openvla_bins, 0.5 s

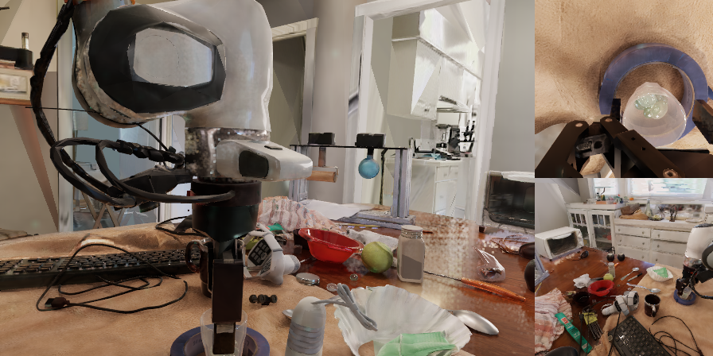R -49 166 397, -4 100 8, -17 -9 98, 65. Camera 249, 4 -100 -9

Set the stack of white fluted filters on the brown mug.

131 106 127 128 128 128 199
